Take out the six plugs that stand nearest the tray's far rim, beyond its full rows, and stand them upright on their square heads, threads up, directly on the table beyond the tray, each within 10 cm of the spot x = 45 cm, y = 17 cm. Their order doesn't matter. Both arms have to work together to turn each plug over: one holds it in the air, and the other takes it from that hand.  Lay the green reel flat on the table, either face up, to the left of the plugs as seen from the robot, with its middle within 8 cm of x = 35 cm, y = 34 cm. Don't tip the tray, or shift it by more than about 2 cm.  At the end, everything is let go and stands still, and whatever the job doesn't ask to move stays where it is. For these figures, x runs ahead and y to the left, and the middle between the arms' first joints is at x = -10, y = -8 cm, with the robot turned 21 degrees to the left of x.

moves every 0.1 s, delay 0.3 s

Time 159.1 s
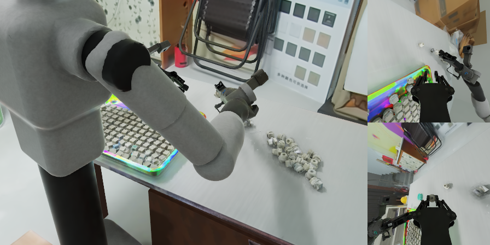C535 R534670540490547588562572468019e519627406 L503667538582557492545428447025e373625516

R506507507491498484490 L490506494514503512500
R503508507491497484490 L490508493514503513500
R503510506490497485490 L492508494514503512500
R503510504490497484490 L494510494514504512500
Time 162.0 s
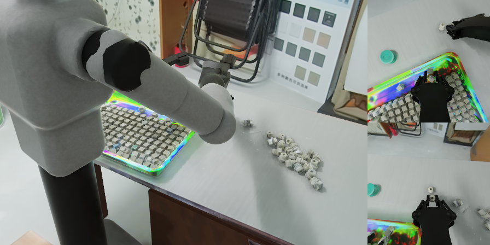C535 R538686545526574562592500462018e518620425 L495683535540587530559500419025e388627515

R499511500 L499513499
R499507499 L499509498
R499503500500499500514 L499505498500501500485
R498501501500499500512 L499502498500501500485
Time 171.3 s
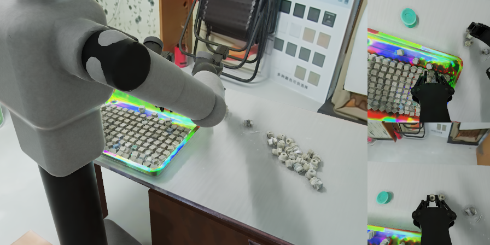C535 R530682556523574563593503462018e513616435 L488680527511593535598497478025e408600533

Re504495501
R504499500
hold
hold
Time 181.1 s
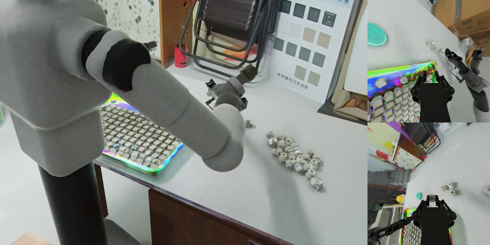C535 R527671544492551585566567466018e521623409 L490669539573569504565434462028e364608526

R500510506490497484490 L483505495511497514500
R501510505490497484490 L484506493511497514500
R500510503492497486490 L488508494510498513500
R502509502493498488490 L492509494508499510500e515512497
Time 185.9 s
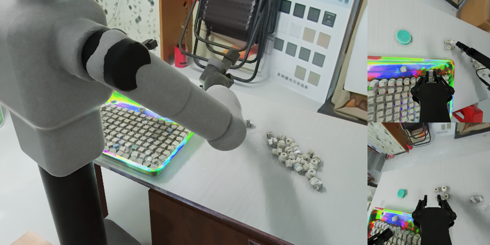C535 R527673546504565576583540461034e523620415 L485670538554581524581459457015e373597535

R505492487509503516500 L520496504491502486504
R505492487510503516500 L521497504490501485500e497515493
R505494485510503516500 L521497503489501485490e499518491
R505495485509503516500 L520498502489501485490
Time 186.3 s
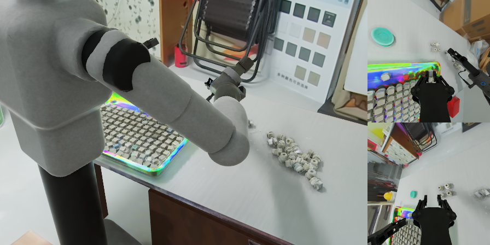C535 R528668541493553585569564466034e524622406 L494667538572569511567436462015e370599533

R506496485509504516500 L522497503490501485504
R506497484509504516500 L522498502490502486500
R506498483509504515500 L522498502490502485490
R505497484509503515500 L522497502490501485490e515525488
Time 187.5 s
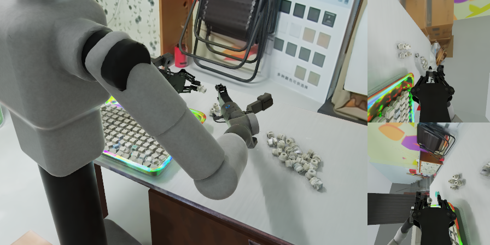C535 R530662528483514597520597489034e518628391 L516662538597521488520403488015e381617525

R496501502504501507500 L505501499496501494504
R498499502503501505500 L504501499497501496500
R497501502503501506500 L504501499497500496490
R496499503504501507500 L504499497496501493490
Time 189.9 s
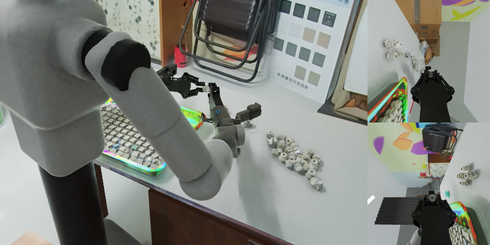C535 R524661532485499599500600501034e511633395 L520662536599500484500400500015e390623520

R500499500500500500492 L500500500500500500504
R500499500500500500492
R500499500500500500492 L500500500500500500490
L500500500500500500514
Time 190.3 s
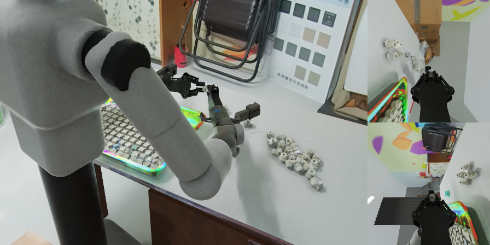C535 R523661533485500599500600500018e511633396 L520662536599500484500400500015e390623520

L499500501500500500512
R503500499 L493500506500500500508
R506501498 L487500511
R505504504498499496490 L480502514503499505500
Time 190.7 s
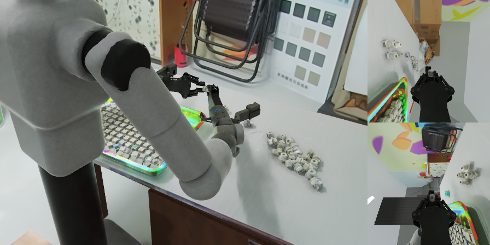C535 R523661533485500599500600500018e511633396 L520662536599500484500400500025e389623520

R503505512495499491490 L477503513505498509500
R500505516492498487490 L475501511507497512500e464491503
R497503516491497485490 L474501507508497515500e463490502
R497502517491497484490 L473500506509496515500
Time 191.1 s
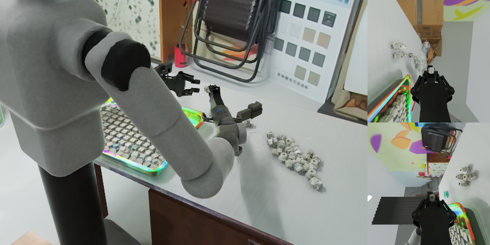C535 R525663534484505599506600496018e513632397 L513663541599508486507400496026e382620522

R497502516491497484490 L474500505509496515500
R496502517491496484490 L474501502509497515500
R495501517491496484490 L474501501509497515500
R496501517491497484490 L474502501508497516500
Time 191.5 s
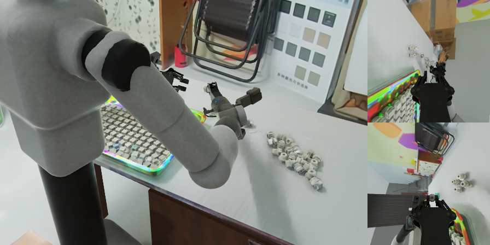C535 R524666541484523596529594483018e516629402 L502665544594533494532406485026e369615523

R495502517491497485490 L474502501508497516500
R495502517491497485490 L474501502509497515500e486491499
R496503516491496484490 L475501501510497515500e488494498
R497506515490496484490 L475502501509497515500
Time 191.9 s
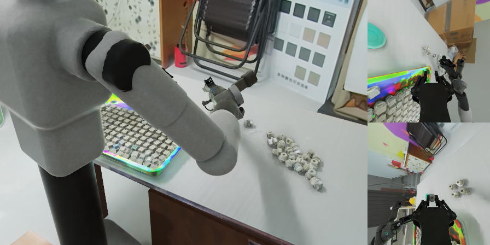C535 R523667547487539591551581472018e519626409 L491667546583555504555420476026e361608525

R497506515490497484490 L475501501509497515500
R496507515490497484490 L475501503509497516500
R496508514490497484490 L476502502509497516500
R498510513491497484490 L477504503510497515500
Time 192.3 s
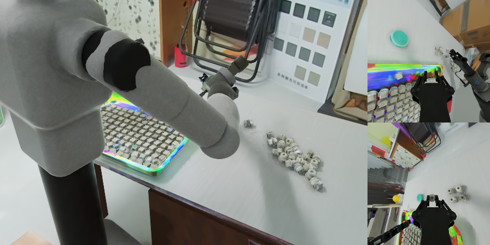C535 R522670553494554584570562465018e520622418 L479669547567572517573439470026e357605525

R498511511491497484490 L478506501509498515500
R499508506494498491490 L488503498504499508500
R499507504495498492490 L493504499504499507500
R502510503494499490490 L489509501506498509500
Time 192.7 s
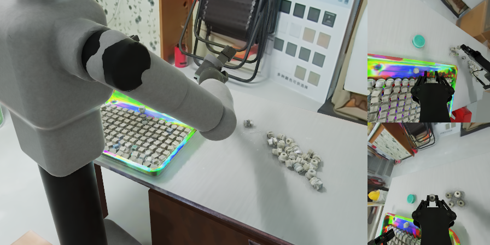C535 R521674558505565576583539461018e518618427 L468672548546583530587463467026e358604526

R497508504494498491490 L492509499505498508500
R499506502496498494490 L494506499503499506500
R501507501496499493490 L498505500503499507500
R501508500495499492490 L499506502504498508500
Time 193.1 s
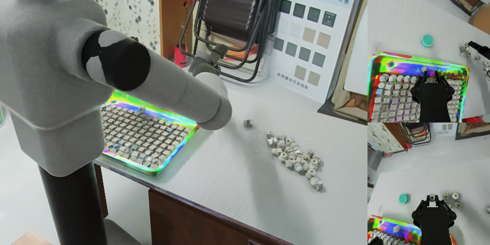C535 R520677560511570571588526461018e516616433 L464675548536586537591476468026e361606526

R499507501495498493490 L502506500504499507500
R501506500495499493490 L500505501504499506500
R501504500497500495490 L501503501503499504500
R500504500497499494490 L501504501503499505500
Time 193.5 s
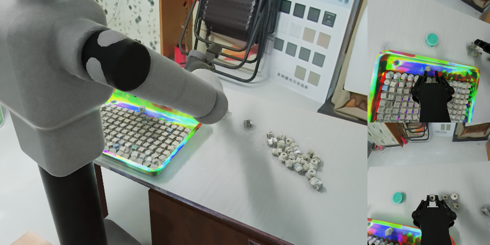C535 R520680560517572567591514461018e513614437 L463677548526587542594488468026e366609527

R502506499495499492490 L500505501504498507500e520500506
R499505500496498494490 L501504500503499506500e521491511
R500502501498499497490e500494506 L502501501502500503500
Re502495503 L501499503
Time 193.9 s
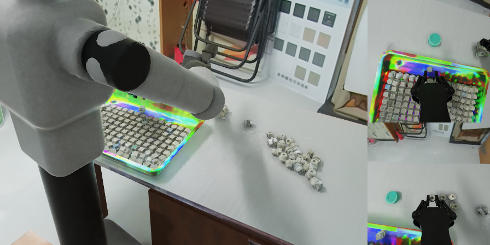C535 R521682559523574563592504461018e512613439 L462680548517587547595497470026e372610527

hold
hold
hold
R500506500 L501505503
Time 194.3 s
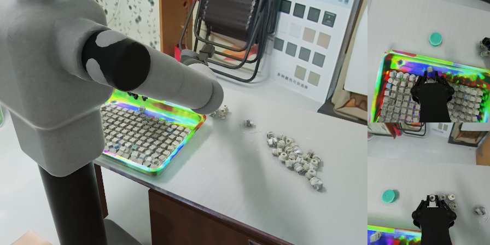C535 R521682560525575562593501462018e511612441 L463680548515586548595500470026e376609529

R500512500 L502511505
R499516499 L501515504
R499516499 L499516501
R499516499 L499517500e505498502
R499516499 L499517499e506498502
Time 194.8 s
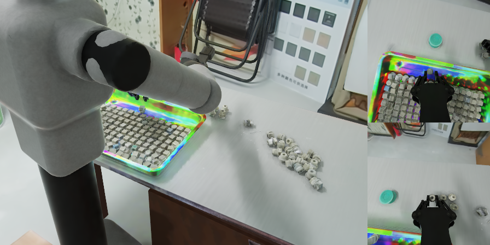C535 R521686560525574562593501462018e509612442 L464683550515586549595500470026e376609529

R500512499 L499510501
R500508499 L500506500
R500504499500500500514 L500503500500499500483
R499502499500500500512 L500502499500499500483
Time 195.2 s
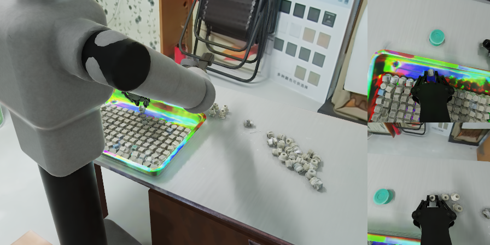C535 R521691560525574562593500462018e507613443 L463689550515586548595500470026e378609530

R499501500500500500508 L500502499500500500490
L499502499500500500493
L499502499499500500493
L499501499499500500493
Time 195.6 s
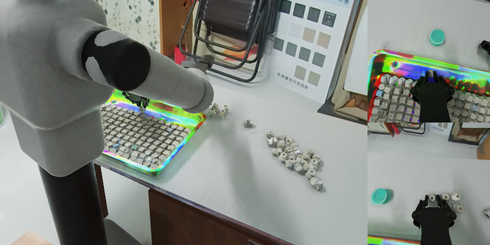C535 R521692560525574562592501462029e506613444 L464689550515586549596500471017e378610529

R500493500 L499493499
R500485500 L499485499
R500474501503500504500 L503474500498501495490
R500468501506501508500 L505467501496502491490e481477509
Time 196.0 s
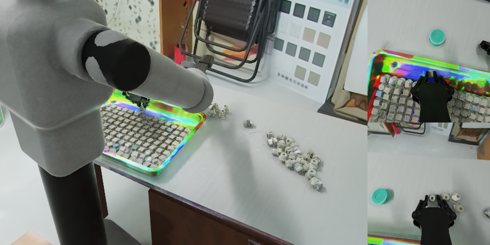C535 R520692560525575562592500462029e507613443 L463689550514587548596500471017e377609530

R502469499508502513505 L509466501494503487490e476475507
R501472497510503516505e522500477 L514467501493504484490
R503477492510503516500 L520473499492504483490
R504479490510502515500 L524478498492503483490
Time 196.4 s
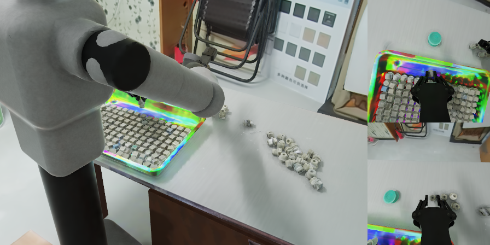C535 R520680560518573566591513461030e514613437 L465678549525587542594488469017e371603531

R505482487510503516500 L527486496491503483490
R506485484510503516500 L528490496491503484490
R507489482510503516500 L527494497492503484490
R507491480510503516500 L529495497492503484490
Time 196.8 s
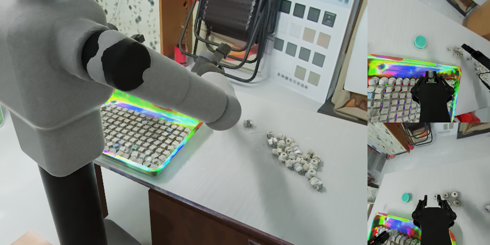C535 R522672556504565576583540461033e521615426 L475670547550582528585460467017e364599531

R508493479510503516500 L528497496491503485490
R508495479510503516500 L530495496491503484490
R509495479509503516500 L529495496491503484490e506519492
R509495478509503516500 L529496496491503484490e508522491
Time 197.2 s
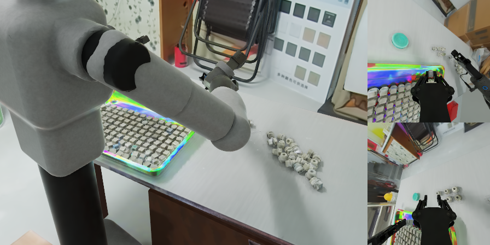C535 R524668548493553585569564466033e525619413 L488667545569570515571437469017e364602530

R509495479510503516500 L529496495490503484490
R509496478510504516500 L529496496490503484490
R510497478509504516500 L530495496491503484490
R509497479508503514500 L527497496492502485490
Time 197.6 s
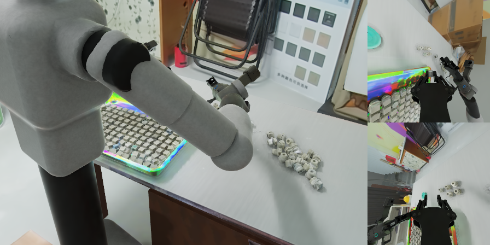C535 R527665540485537592550583475033e525622402 L500665542585552502551418476017e368608527

R506499487505502509500 L517498498495501491490e513518490
R505499488504502508500 L513500498495501493490e512517489
R503495487506502510500 L515496498494502490490
R504498487505502509500 L514498497495502491490
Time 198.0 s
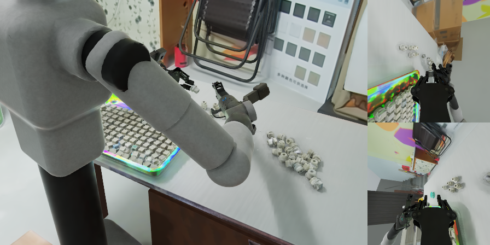C535 R530664532483524596532593483033e523624394 L511664540594535494533407483017e375615525

R503499491503501506500 L510499499497500494490
R500499497504501506500 L508498498496501493490
R497498500505502508500 L507498498496502492490
R494500502504501508500 L506501499496501493490
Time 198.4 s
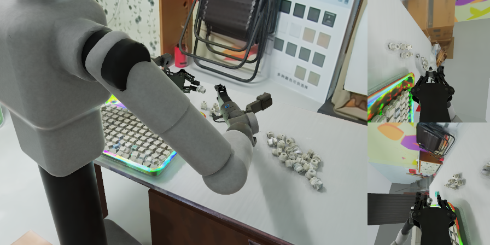C535 R530662528483515597520597489033e521626391 L516663539597522490521403490017e380620522

R495499502504501507500 L506500498496501493490e512509492
R498499501503501505500 L504500498498501495490
R498500502503501505500 L504500499497501495490
R498499503505502507500 L504499498496501493490
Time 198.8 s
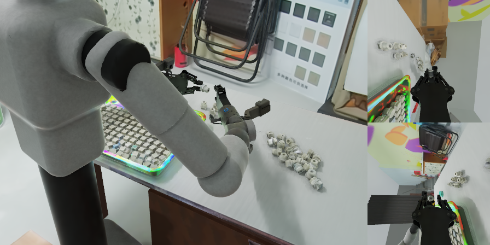C535 R529662529483507598509599495033e519627392 L519662537599510486509401495017e384622520

R496499503504501507500 L504499499497501494490
R498501501501500503500 L503500500499501497490
L502498501
R502499500 L501497501
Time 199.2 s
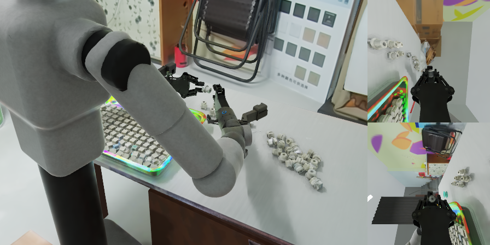C535 R527662529484500599500600500033e517629393 L520662536599501484501400500016e388625518

R502499500 L501497500
R501498500 L501497500
L501497500
L501498501
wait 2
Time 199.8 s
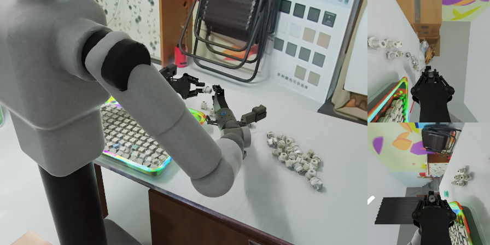C535 R527662529484500599500600500033e517629394 L520662536599500484500400500016e389625518

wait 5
R496500503
R493500505
R490499507
R489500507501500501500
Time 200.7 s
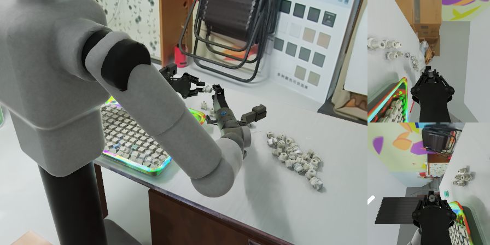C535 R527662530485500599500600500033e516630394 L520662537599500484500400500016e390625518

R490501506
R492502504
R496503501500500500477
R497503500500500500477
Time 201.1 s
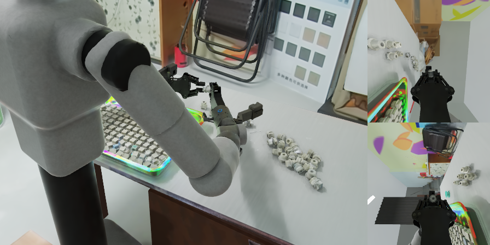C535 R524660532485499599500600501033e515630395 L520662536599500484500400500016e390625518

R498502500500500500485
R498500501500500500492 L499502501
R498500500500500500493
R498500500500500500493
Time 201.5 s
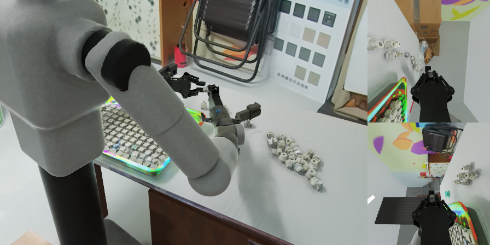C535 R523661532485499599500600501018e515630396 L521662536599500484500400500016e390625518

R498500500 L499501501500500501514
R498500500 L498501502500500501512
R501500499 L494500505499500500508
R506502497 L491498506
